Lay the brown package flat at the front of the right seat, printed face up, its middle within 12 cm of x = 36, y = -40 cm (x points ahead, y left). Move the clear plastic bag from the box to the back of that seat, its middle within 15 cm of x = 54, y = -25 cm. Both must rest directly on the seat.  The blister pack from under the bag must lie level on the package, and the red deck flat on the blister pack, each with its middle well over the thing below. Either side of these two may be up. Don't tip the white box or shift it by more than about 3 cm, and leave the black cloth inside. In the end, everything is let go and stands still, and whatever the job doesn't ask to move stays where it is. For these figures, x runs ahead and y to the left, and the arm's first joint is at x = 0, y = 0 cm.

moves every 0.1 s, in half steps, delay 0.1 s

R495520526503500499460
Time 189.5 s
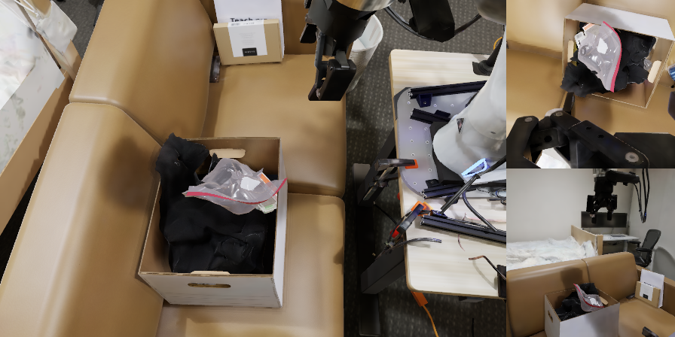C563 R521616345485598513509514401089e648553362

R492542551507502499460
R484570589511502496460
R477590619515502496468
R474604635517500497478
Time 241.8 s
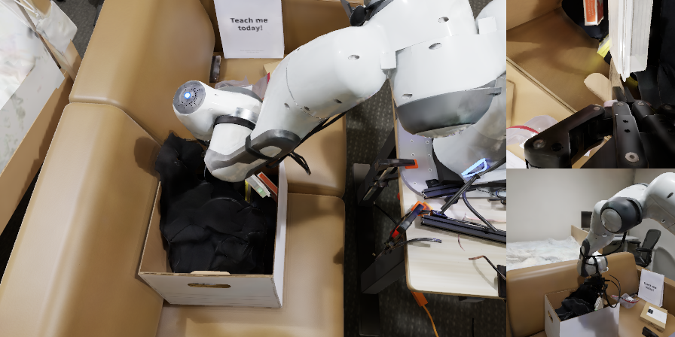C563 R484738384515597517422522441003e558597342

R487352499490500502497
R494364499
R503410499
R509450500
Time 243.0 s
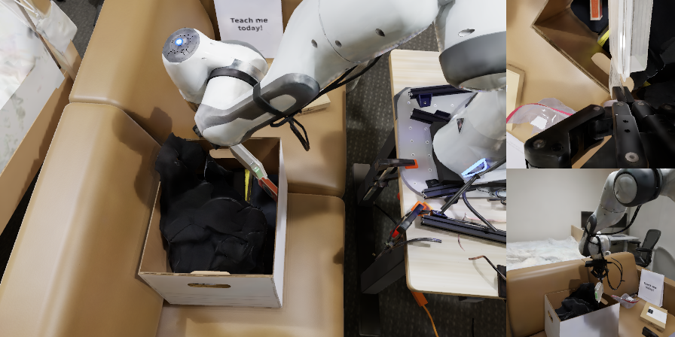C563 R483716384514598514423519440003e566582345

R494500499
R496502500
hold
R499504502
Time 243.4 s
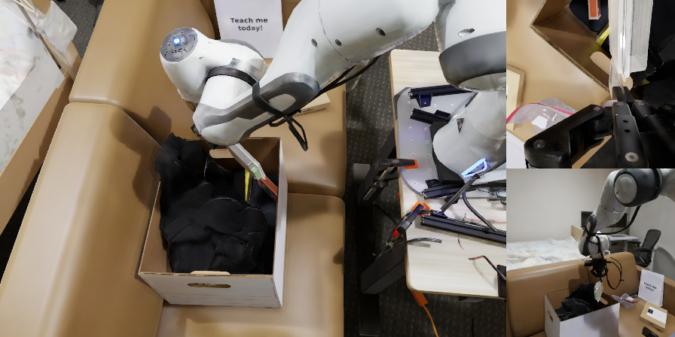C563 R482715383514598514422519440003e566582345

R499504502
R499504502
R499504502
hold
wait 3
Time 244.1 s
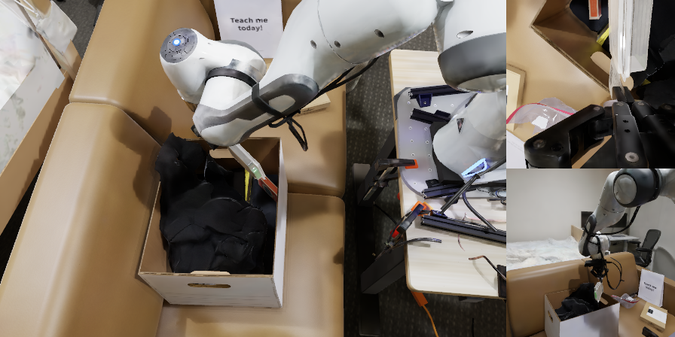C563 R482716384514598514422520440003e566582345

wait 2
R517498521495518496497
R533498544492538494498
R554496571487562490498
R567494590482580487498
R574492598480592486498
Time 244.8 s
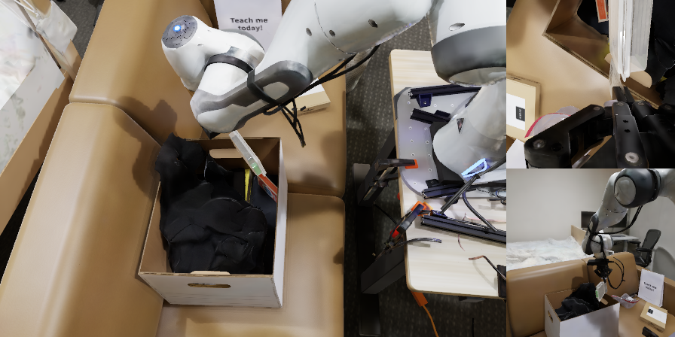C563 R489715393522597507411522460003e565582350

R576492598478596486498
R574496593478598486498
R572500588478598486498
R569508584478598486498
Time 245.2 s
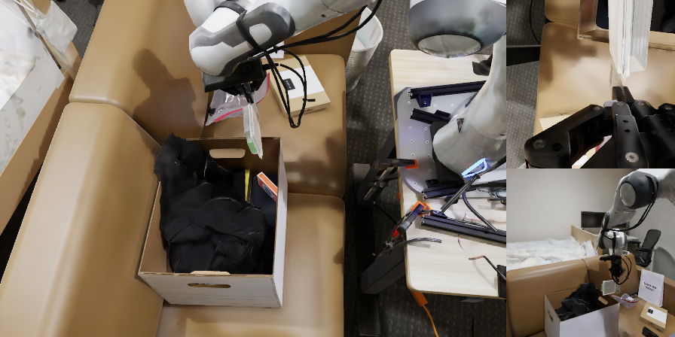C563 R502714410528595485404529504003e562582361

R567514583478598486498
R565524580475598487498
R564532577474598486498
R564542577472596485498
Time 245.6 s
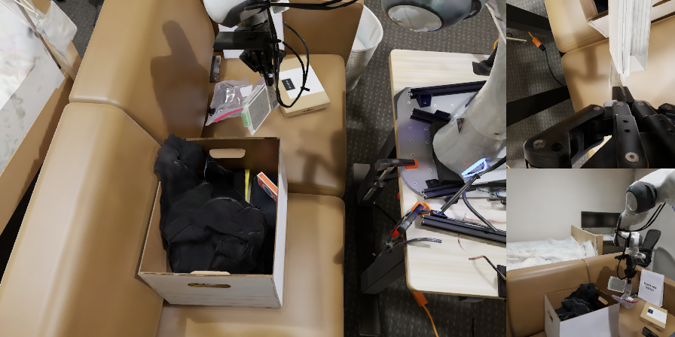C563 R515716423522590462420539545003e560585374

R562550577472596485498
R560558576469596486498
R558562575469596486498
R555564573468596488498
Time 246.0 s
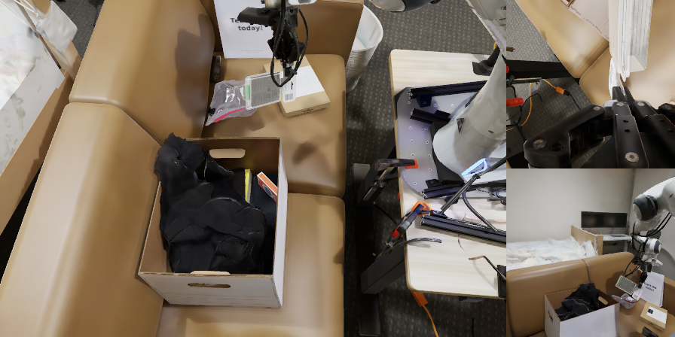C563 R527723436506582443452553570003e559592390

R551566572466596487498
R543564566463596490498
R535562562462596492498
R528562559460596495498
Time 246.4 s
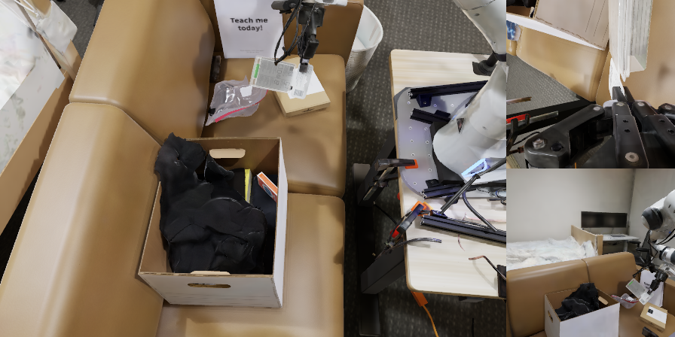C563 R537733446482571432492567573003e561601406

R521560556458594496498
R515558553456594500498
R512558551455594502498
R507568547457588502498
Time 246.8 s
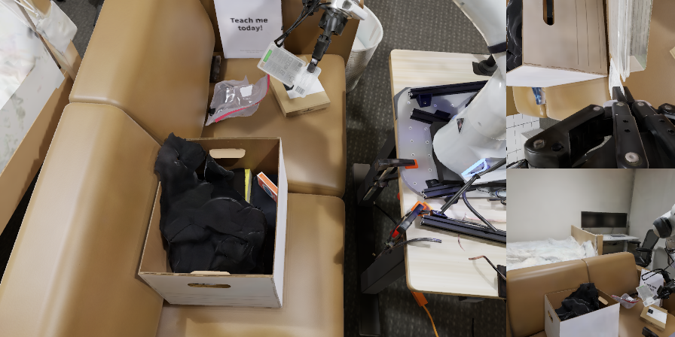C563 R543742453452558435525581553003e568611421

R504578544460584501498
R497598536462576502498
R492614532466570502498
R490610526471558502498
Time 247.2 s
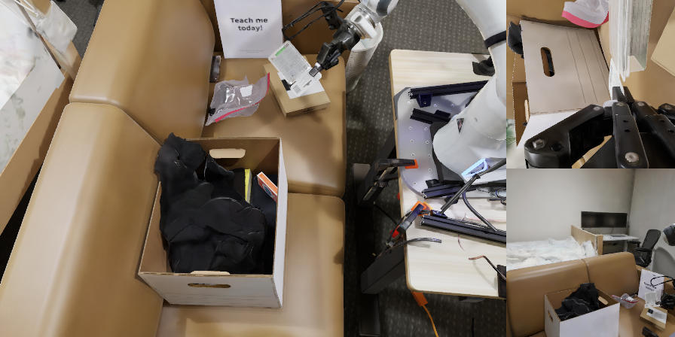C563 R545754458428546448540589524003e576621431

R491602524478550501498
R492570523487532499498
R493540521495520498498
R493518521499512497498
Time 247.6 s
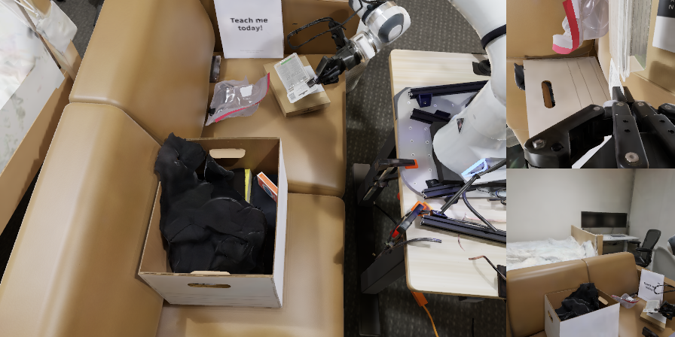C563 R544766458419540457541591507003e580632436

R493508521502510496498
R494506517502508496498
R498508514502508496498
R500508509503508497498
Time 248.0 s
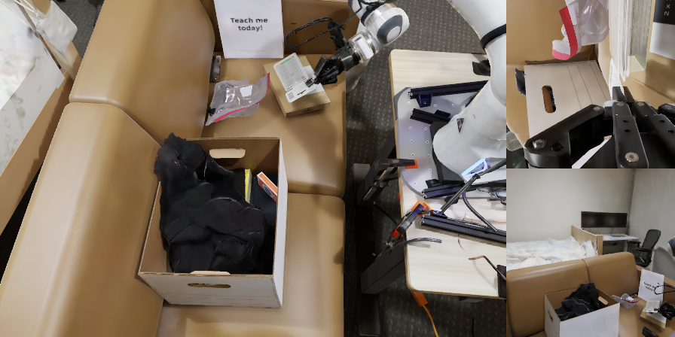C563 R543766460419540458542591506003e580633436

R501506507503506499498
hold
hold
R503498497
